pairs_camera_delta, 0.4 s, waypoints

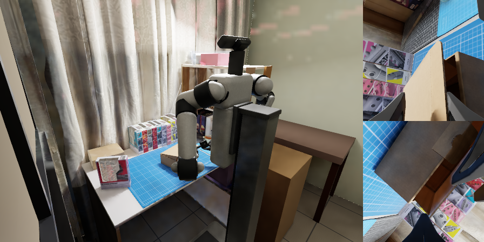R 152 177 1153, -79 35 51, -60 -61 -52, 0. L 68 169 1155, 14 -5 99, 41 91 -1, 34. Camera 679, 0 -94 -34

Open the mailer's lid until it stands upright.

L: position x=+2 y=+1 z=-1 rotation rx=-0.4 ry=+0.3 rz=-0.1 grip=-1
